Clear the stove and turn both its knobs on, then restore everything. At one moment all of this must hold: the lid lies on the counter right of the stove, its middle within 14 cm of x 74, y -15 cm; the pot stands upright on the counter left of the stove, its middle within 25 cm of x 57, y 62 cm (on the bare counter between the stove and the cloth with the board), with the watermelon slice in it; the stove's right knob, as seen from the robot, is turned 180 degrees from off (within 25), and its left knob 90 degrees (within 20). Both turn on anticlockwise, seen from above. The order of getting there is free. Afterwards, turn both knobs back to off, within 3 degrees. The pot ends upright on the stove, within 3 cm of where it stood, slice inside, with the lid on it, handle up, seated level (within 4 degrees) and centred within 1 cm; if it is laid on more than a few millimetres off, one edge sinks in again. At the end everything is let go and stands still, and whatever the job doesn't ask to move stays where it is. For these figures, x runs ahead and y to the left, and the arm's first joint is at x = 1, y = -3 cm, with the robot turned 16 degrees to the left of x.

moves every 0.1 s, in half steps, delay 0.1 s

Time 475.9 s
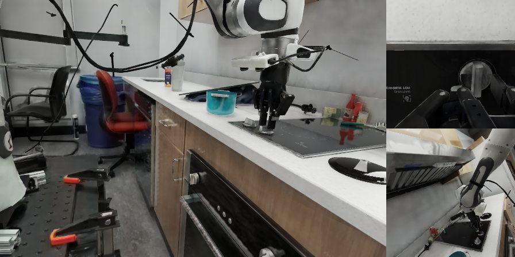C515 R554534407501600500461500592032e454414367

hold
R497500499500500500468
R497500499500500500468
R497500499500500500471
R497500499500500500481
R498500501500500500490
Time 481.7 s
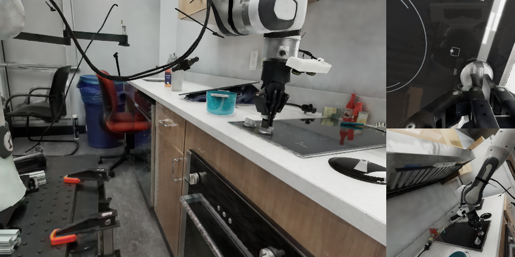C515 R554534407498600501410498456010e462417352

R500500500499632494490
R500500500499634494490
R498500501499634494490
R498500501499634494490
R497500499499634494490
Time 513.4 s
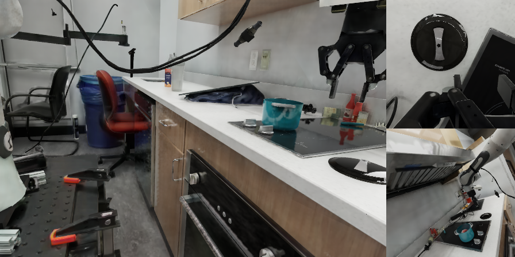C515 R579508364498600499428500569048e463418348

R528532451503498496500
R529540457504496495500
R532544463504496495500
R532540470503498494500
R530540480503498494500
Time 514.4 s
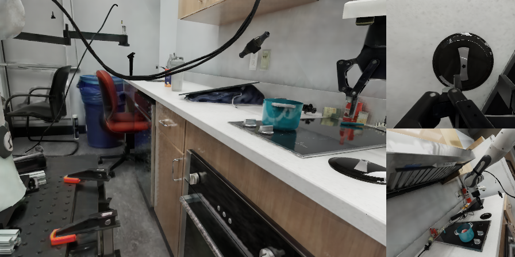C515 R581515354498600499428499569048e466421344

R519532497502498495500
R519528497502498495500
R519522497502498495500
R517518498502498495500
R519514497502498495500
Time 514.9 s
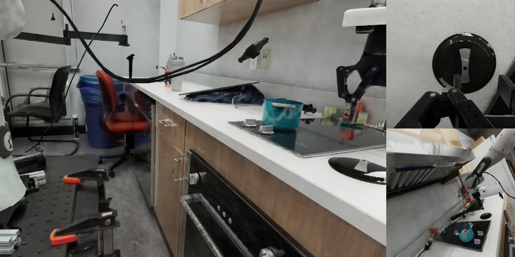C515 R581518354497600499428499569048e467422344

R519514497502498495500
R519514497502498495500
R515514499502498495500
R511510499
R504506500
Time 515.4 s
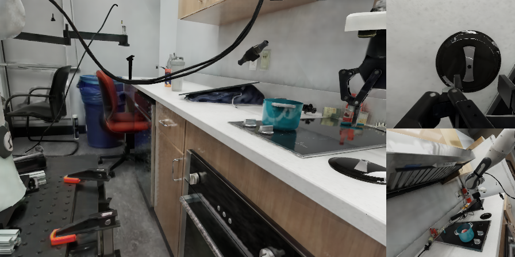C515 R583519353500600500427500569048e467422344

hold
R499498503
R497496504
hold
hold
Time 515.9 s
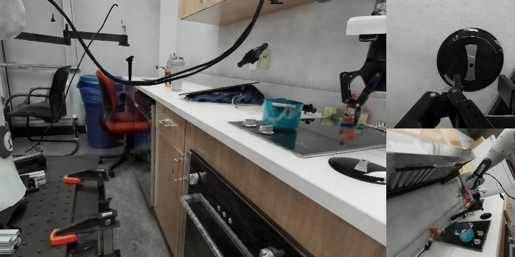C515 R584520354500600500427500568048e468423343

R498498496
R498498496
R498498496
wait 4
R497518499
R497538499
R497556499500498500493
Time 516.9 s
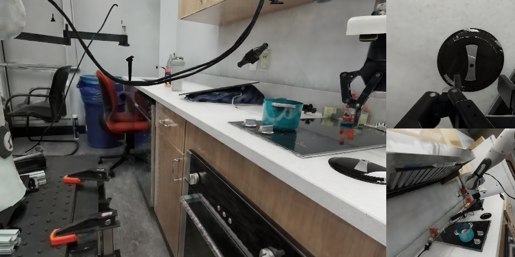C515 R584521354500600500427500568047e468423343

R499566498500498500493
R501560497
R503552496
R503542496
R504534498
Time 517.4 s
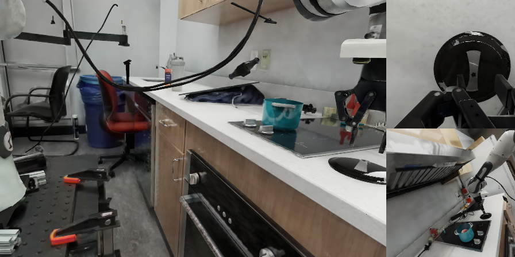C515 R583529354500600500426500568041e469425343

R504526498
R502526499500500500495
R502528499500500500495
R502530499
R503532496
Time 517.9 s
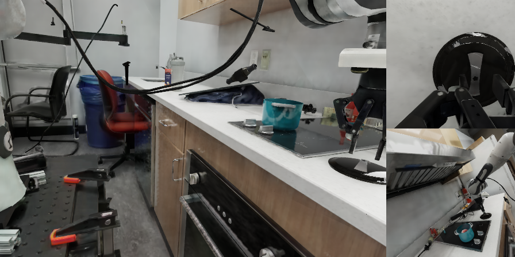C515 R583532354500600500426500568036e470426343

R503528496
R503522496500500500482
R503516496500500500482
R503514496500500500485
R504512498499500498495
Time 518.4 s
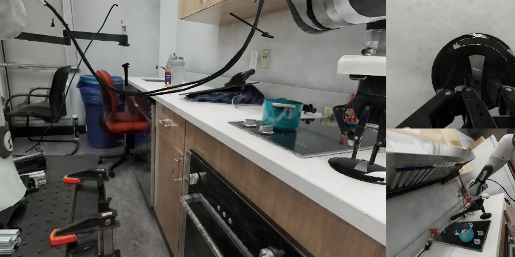C515 R583534354500600500426500568018e471427343

R504512498
R501512497
R501508497
R501504497
hold
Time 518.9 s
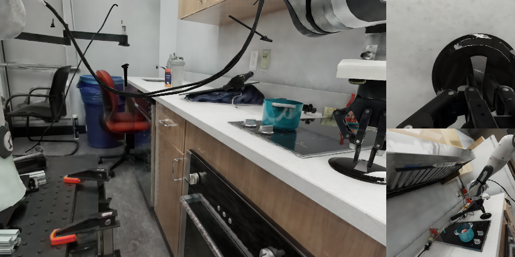C515 R583536353500600500426500568018e471427343

hold
hold
R499498503500500500482
R499498503500500500482
R499498503500500500486
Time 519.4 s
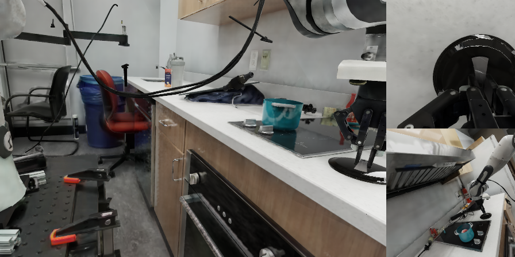C515 R584536353501600500426500568012e471427343

R498498501500500500489
R498498501500500500489
R498498501500500500489
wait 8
R498480501
R498460501
R498424501
R496392500
